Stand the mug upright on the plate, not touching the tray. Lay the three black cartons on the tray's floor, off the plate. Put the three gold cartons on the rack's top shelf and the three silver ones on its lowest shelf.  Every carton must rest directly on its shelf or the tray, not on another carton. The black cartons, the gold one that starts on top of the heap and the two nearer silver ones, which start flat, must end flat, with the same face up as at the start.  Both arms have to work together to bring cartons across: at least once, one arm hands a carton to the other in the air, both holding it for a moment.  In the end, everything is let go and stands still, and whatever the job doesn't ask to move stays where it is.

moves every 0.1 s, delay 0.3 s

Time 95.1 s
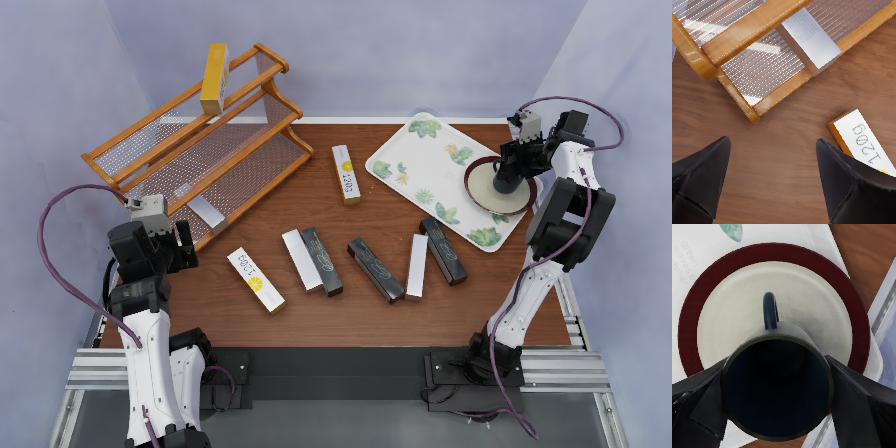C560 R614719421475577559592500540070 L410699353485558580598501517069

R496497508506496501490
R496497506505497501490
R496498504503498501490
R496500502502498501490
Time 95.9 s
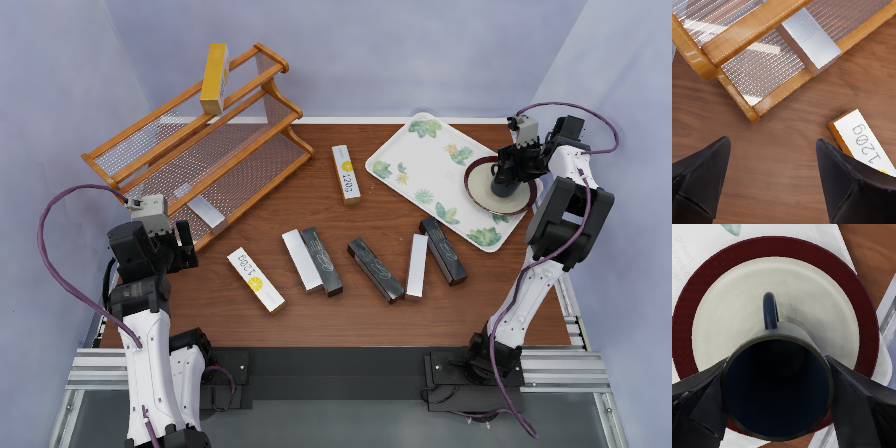C560 R614723420474577558592500540070 L410699353485558580598501517069

R499495503
R499495503
R499495503
R499495503
R499495503
R499495503
R499495502
R499495502
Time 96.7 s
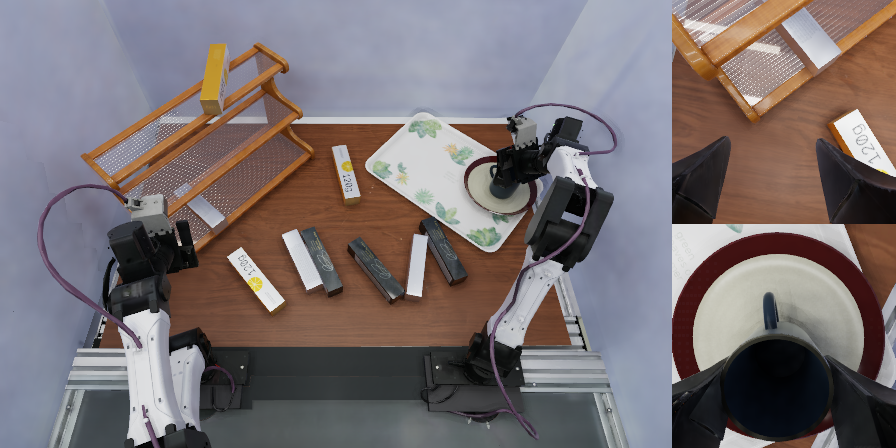C560 R613724420474577558592501540070 L410699353485558580598501517069

R499495502
R499495501
R499495501
R499495501
R499495501
R499495501
R499495501
R499495501
R499495501
R499495501
R499495501
R499495501
R499496501
R499496501
R498498500501499501518
R497500500500499502518
R497497500500499501517
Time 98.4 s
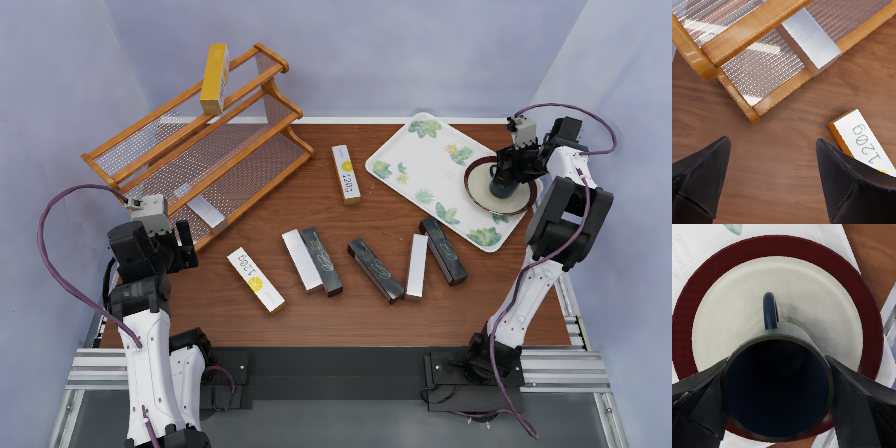C560 R613724420474577558592500540070 L410699353485558580598501517069

R498496498
R499491493
R500486488498500501500
R503472483
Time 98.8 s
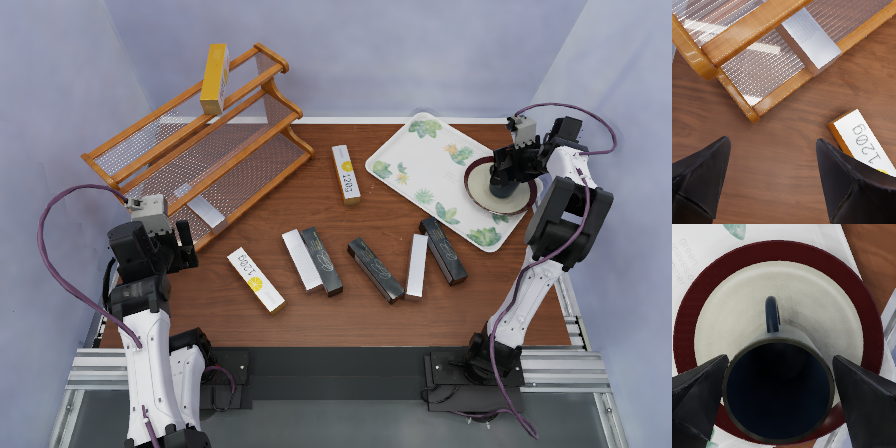C560 R613723421473576559591501541087 L410699353485558580598501517069

R505463477
R507451470
R513440465
R495441459498501502500
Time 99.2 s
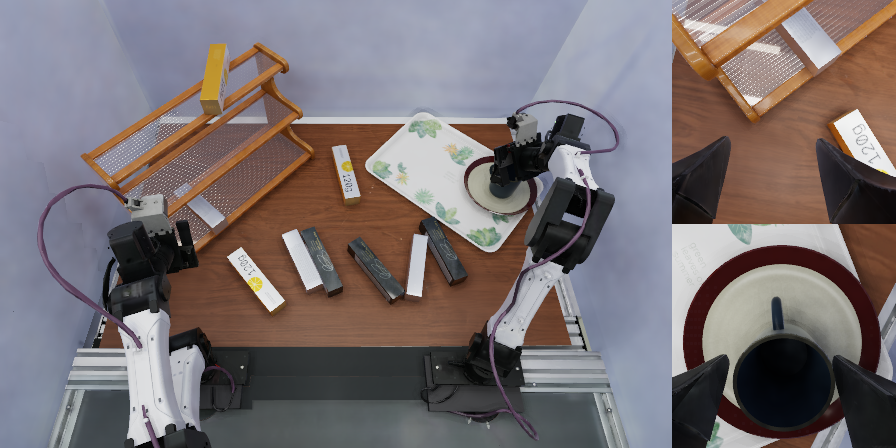C560 R612719420472575560591501541087 L410699353485558580598501517069

R475447454499501504500
R455458456501501504500
R445468460503501504500
R443483461503502505500
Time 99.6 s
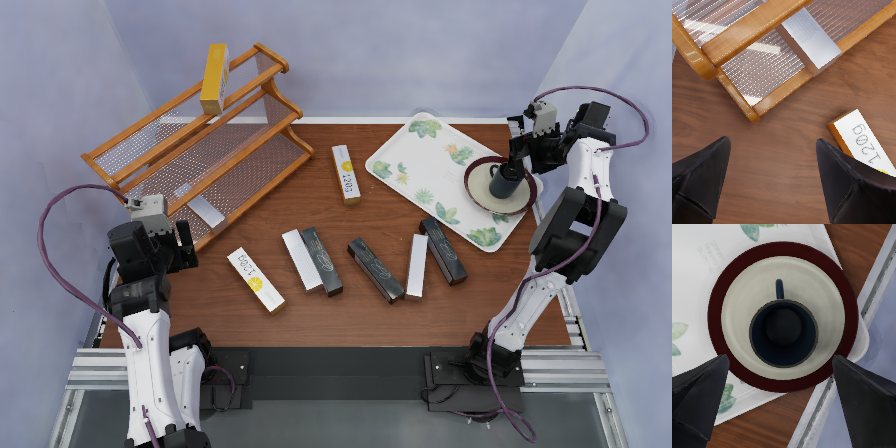C560 R614702413474574562591499540087 L410699353485558580598501517069

R447493461503503504500
R456508455503505504500
R462517452503506503500
R470529450504506502500
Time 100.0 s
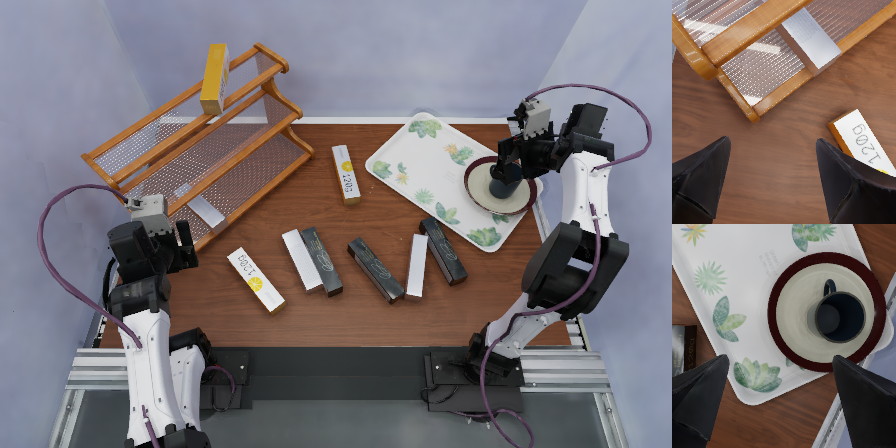C560 R596689399470569566590498543087 L410699353485558580598501517069

R475535450504506502500
R480540452505506501500
R482543453505506501500
R485541459504505501500
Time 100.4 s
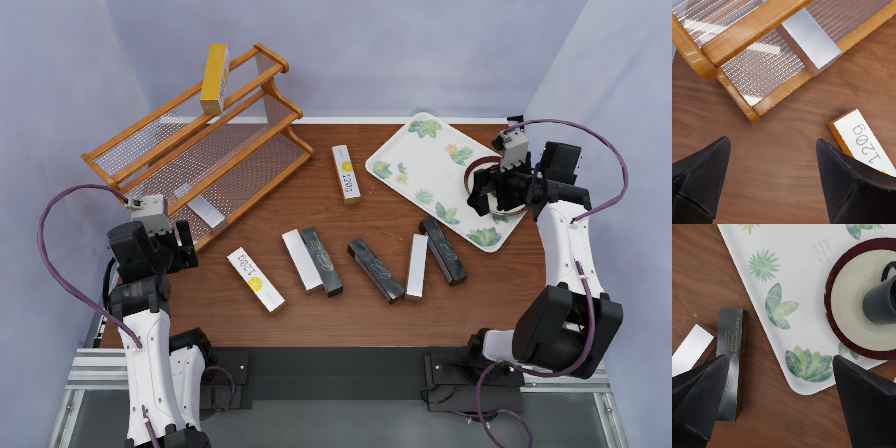C560 R581692381467564570590500543087 L410699353485558580598501517069

R487539464503505501500
R493536476501505501500
R497536484499506500500
R503531494497506500500
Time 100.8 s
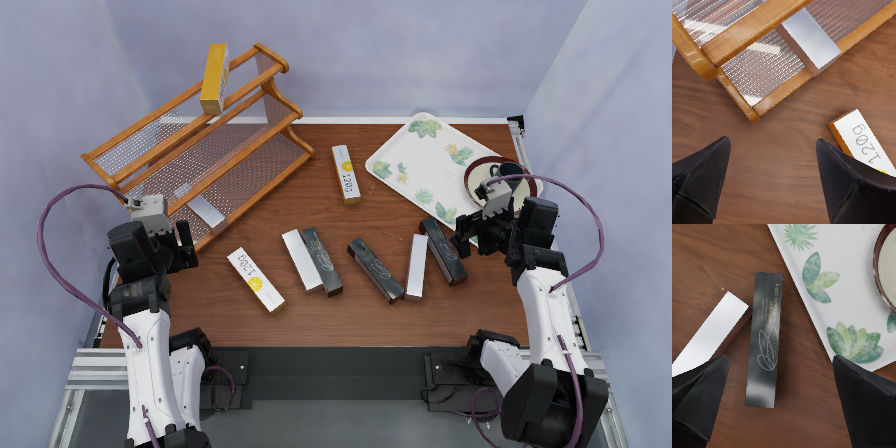C560 R572704364466558574591499542087 L410699353485558580598501517069

R506525500497506499500
R508518503496506499500
R508513503497505499500
R507511502496505499500
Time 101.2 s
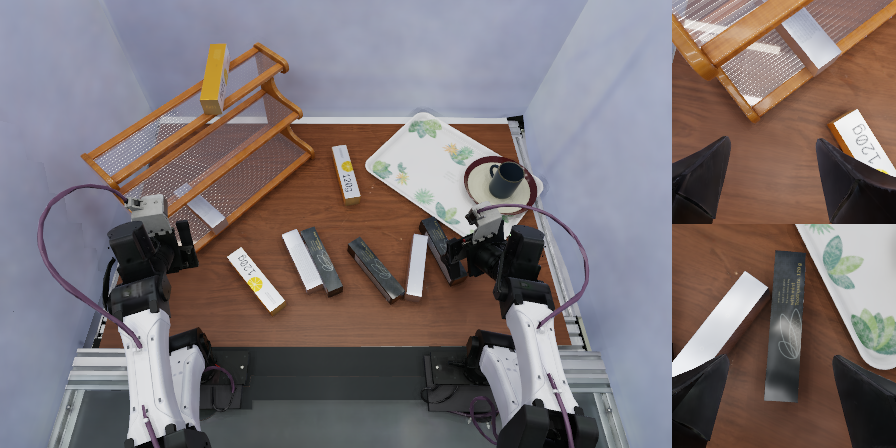C560 R568711358465554577591498542087 L410699353485558580598501517069

R507512500495504499500
R507513499494504499500
R507513499494504499500
R507513499494504499500
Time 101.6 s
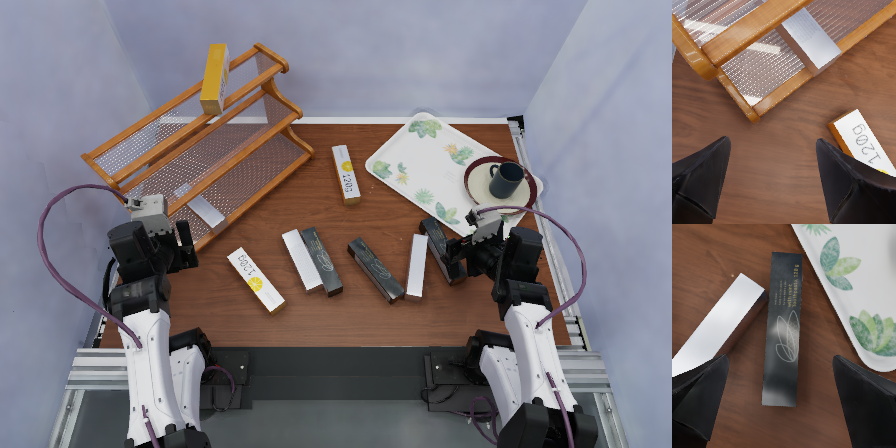C560 R569712359466553578591498541087 L410699353485558580598501517069

R507513499494504499500
R507513499494504499500
R507513499494504499500
R507513499494504499500
R507512499495504499500
R505508499497503499500
R503503499
R502501500
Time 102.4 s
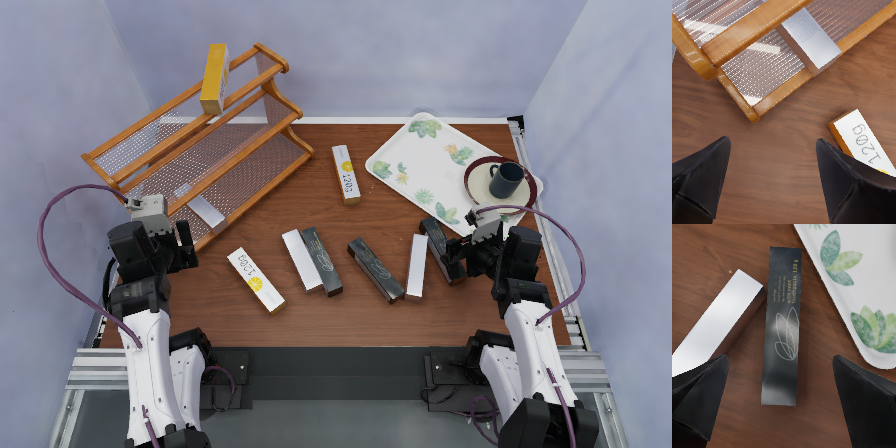C560 R569714358467555577592499540087 L410699353485558580598501517069

hold
hold
R500509500500502500482
R500518500500502501482
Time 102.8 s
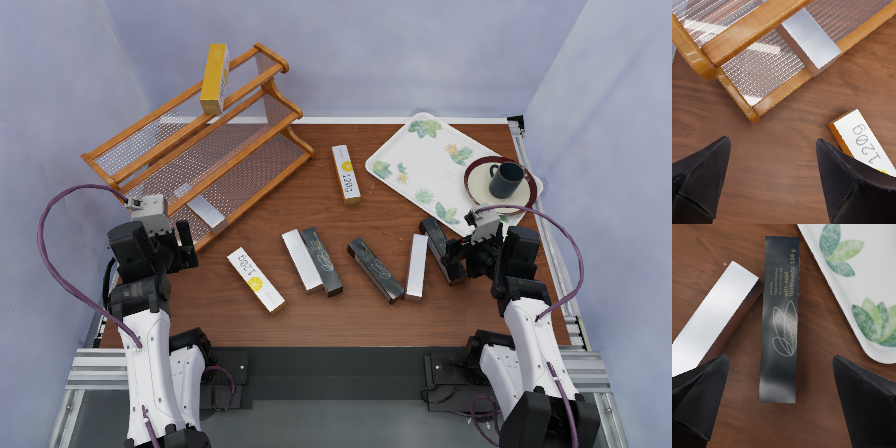C560 R570716358468557576592499539087 L410699353485558580598501517069

R500529500500503501486
R500533502501503501500
R500529505502503500500
R500524508503502500500
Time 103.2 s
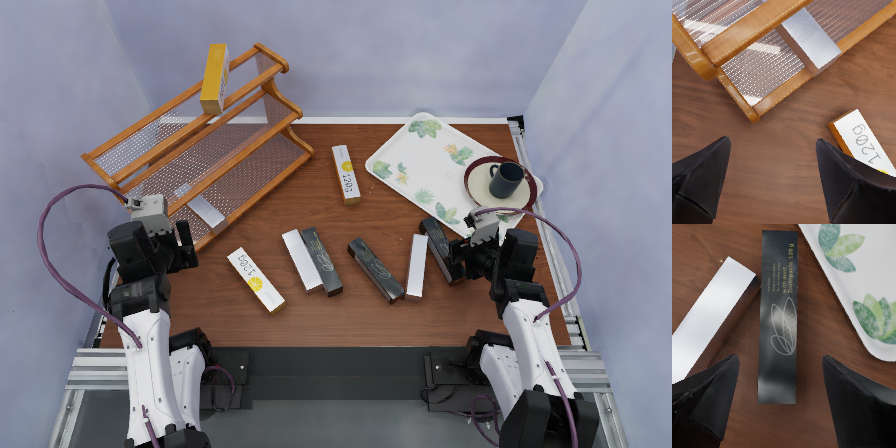C560 R570719358469558576593500538070 L410699353485558580598501517069

R500515510505501500500
R501510511506501499500
R501503510507501499500
R500500510506500499500
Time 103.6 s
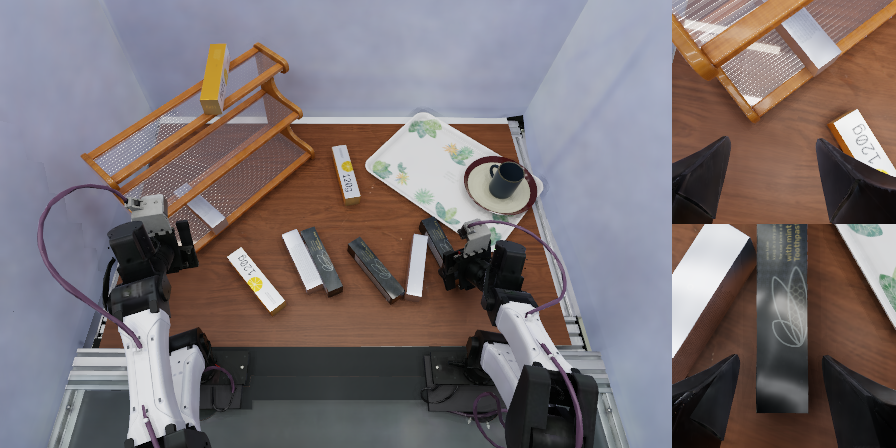C560 R570731356470561574593503536069 L410699353485558580598501517069

R500497508505500499500
R500497506503500500500
R499497503
R499498502
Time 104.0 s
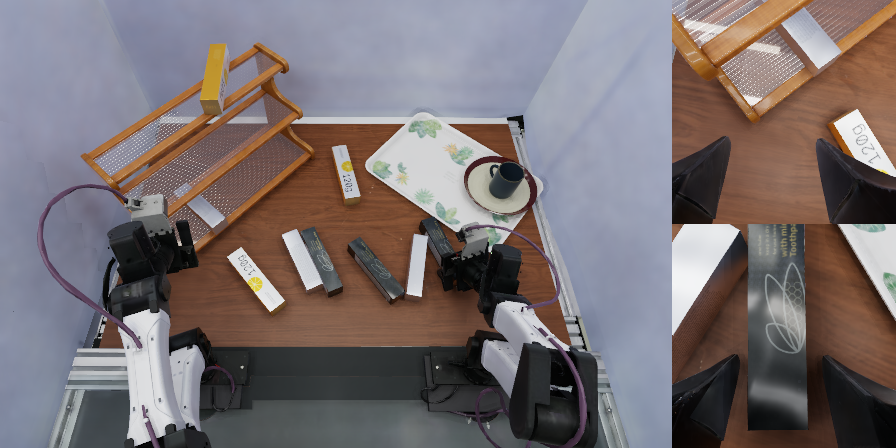C560 R570734358471559576594501535069 L410699353485558580598501517069

hold
hold
R499500500501500500460
R499500500501500500460
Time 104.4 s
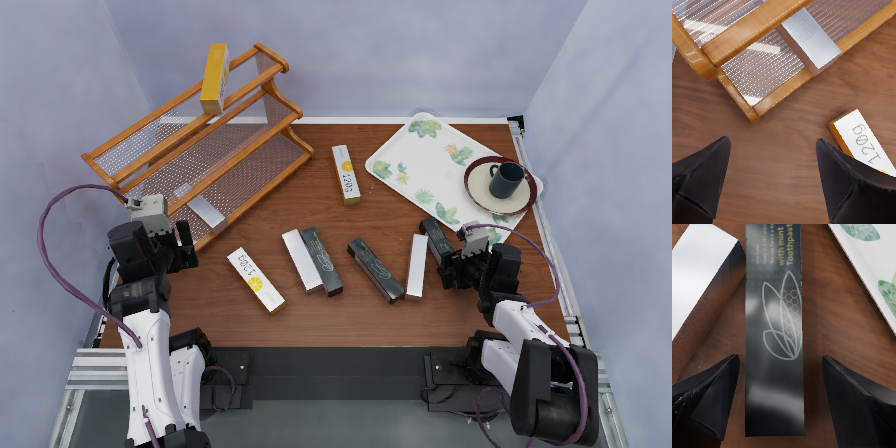C560 R570734359471557577594500535069 L410699353485558580598501517069

R499500500501500500460
R500500500500500500465
R500500500500500500467
R500500500500500500468
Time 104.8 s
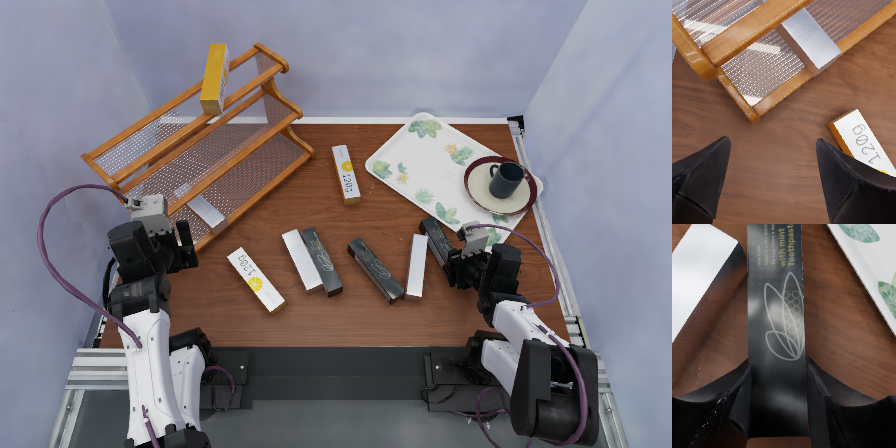C560 R570734359471557577594500535036 L410699353485558580598501517069

R500500500500500500468
hold
R500488506502500499490
R501477511504500498490
R502457511504501498490
R502437512505500499490
R504424523505495500490
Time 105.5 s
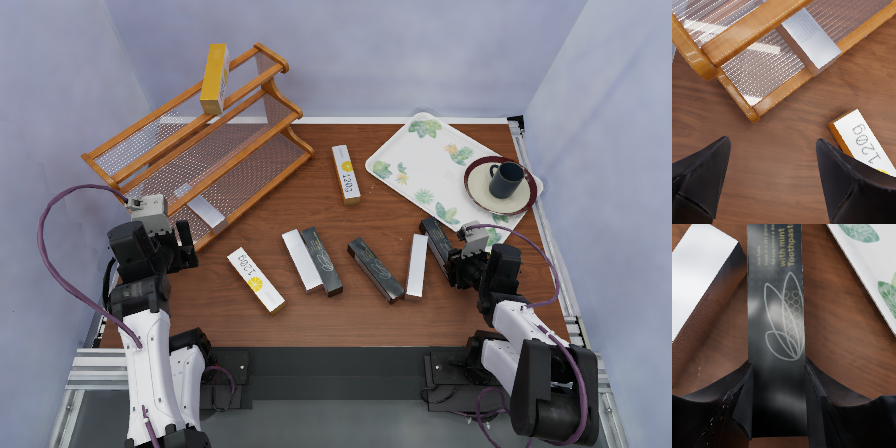C560 R570734359471557577594500535034 L410699353485558580598501517069

R504424528502488502490
R514447543498486502490
R523468555497485502490
R522482566499484501490
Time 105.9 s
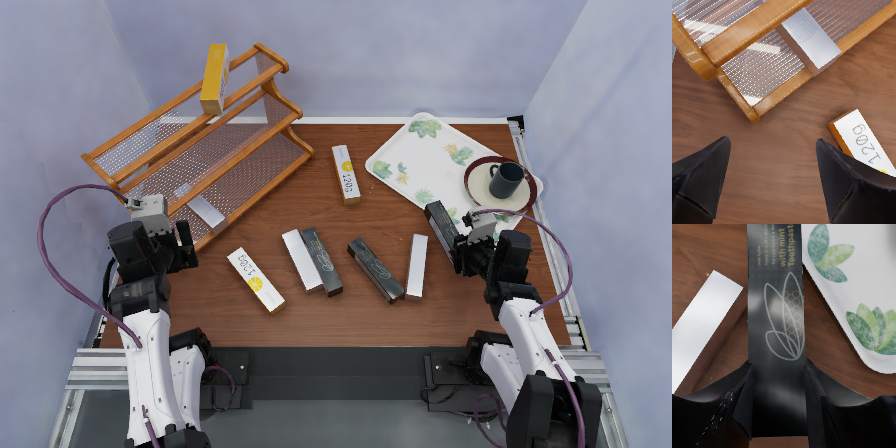C560 R571717364472553580594497535033 L410699353485558580598501517069

R520484573503483500490
R509477580508481499490
R503477583509480499490
R497481583508480499490
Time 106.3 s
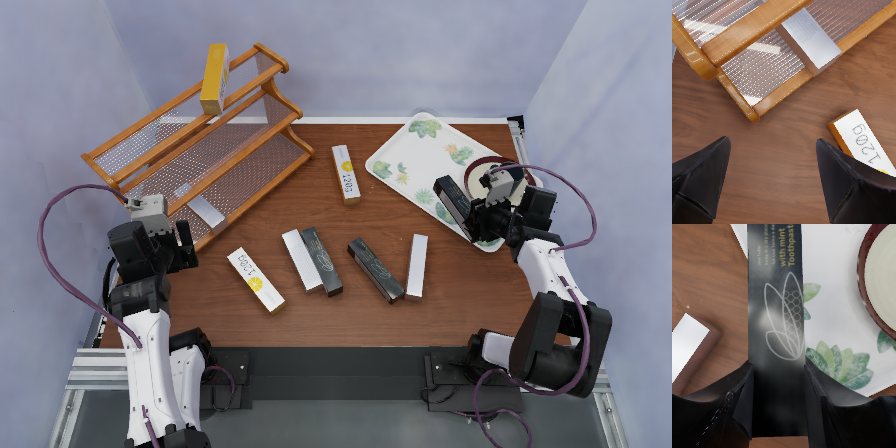C560 R579712380465560572591504541033 L410699353485558580598501517069

R492485582507480500490
R485487578507479501490
R482488574506479502490
R482489565506480502490
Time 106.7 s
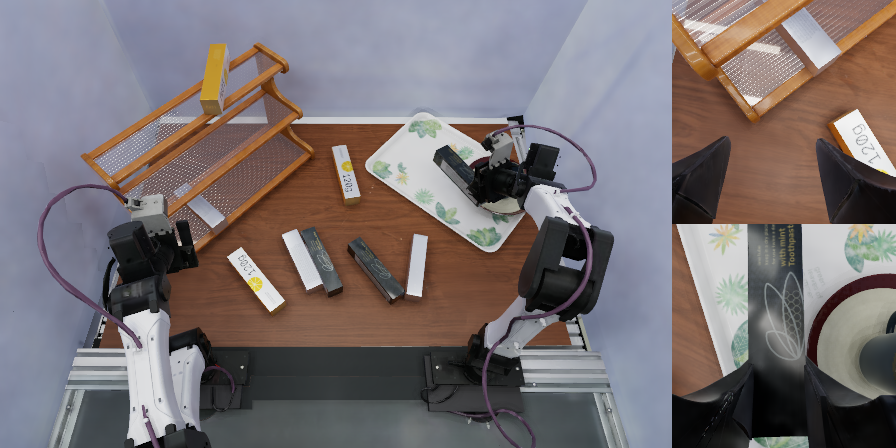C560 R584711406457559568585501553033 L410699353485558580598501517069

R483490559505480503490
R483493547504481503490
R483495540503482504490
R483501529502483504490
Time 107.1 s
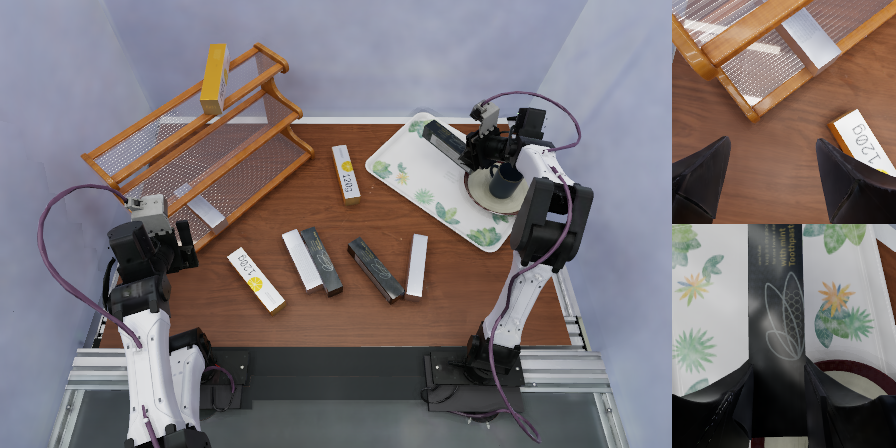C560 R582713431447557563576498565033 L410699353485558580598501517069

R483504523501485504490
R485513513501488504490
R486520506502490504490
R487520498502492504490
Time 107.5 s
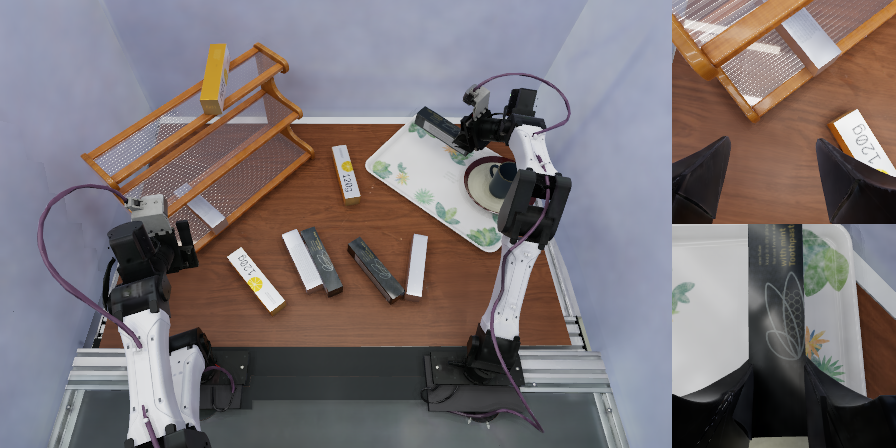C560 R581716447440555558568496573033 L410699353485558580598501517069

R489515499504493504490
R490510500505494504490
R490505503506494503490
R491502504506494503490
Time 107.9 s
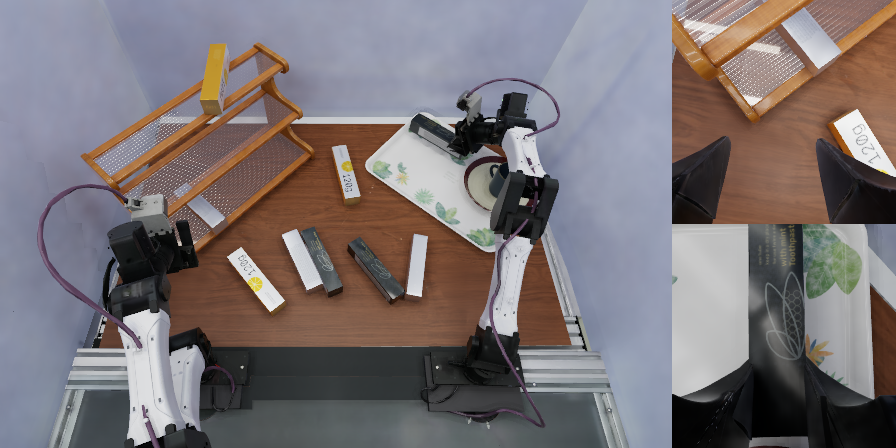C560 R580726450438557554565498576033 L410699353485558580598501517069

R491501503506494503490
R490502502505494504490
R490502500504494504490
R498498497501498502490
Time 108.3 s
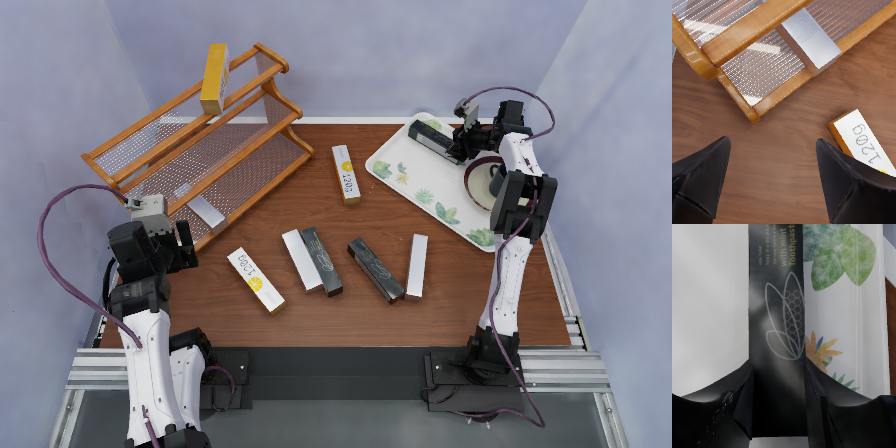C560 R580731450438556554564498576033 L410699353485558580598501517069

R506497493497502500490
R506497492496502500490
R505498493497502500490
R502498493497501500490
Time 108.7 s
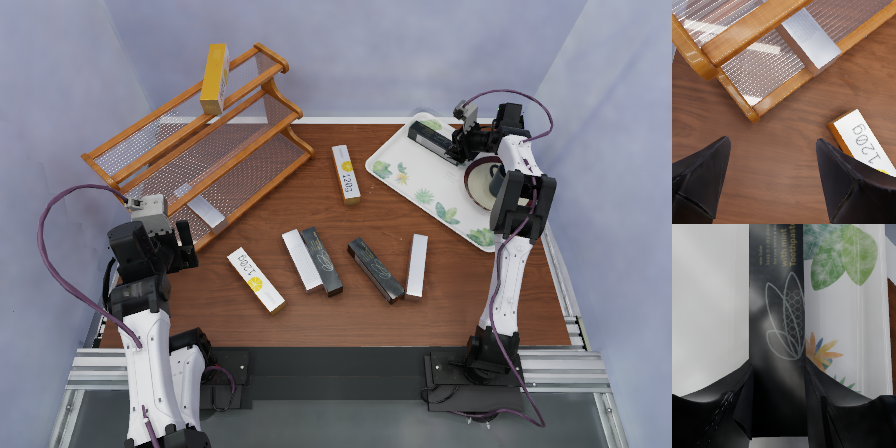C560 R580733450437556555564497577033 L410699353485558580598501517069

R502498493497501500490
R502498493497501500490
R502498493497501500490
R502498493497501500490
R502498493497501500490
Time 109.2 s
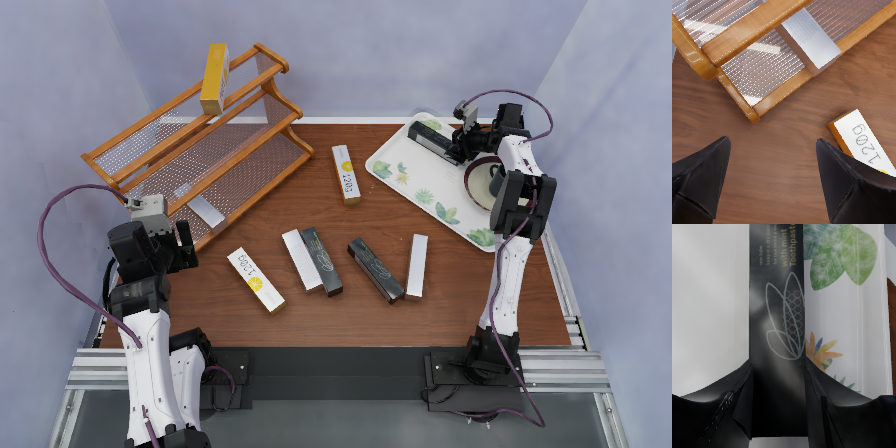C560 R580733450437555555564497576033 L410699353485558580598501517069

R502498493497501500490
R502498493497501500490
R502498493496501500490
R501498493496501500490
R501498494497501500490
R501498494497501500490
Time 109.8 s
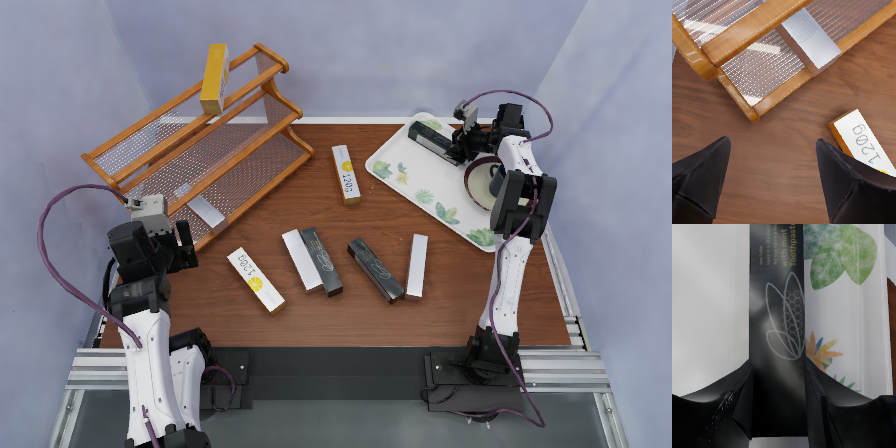C560 R580733450438555555564497576033 L410699353485558580598501517069

R501498494497501500490
R501498494497500500490
R502498494497500500490
R501498494497500500490
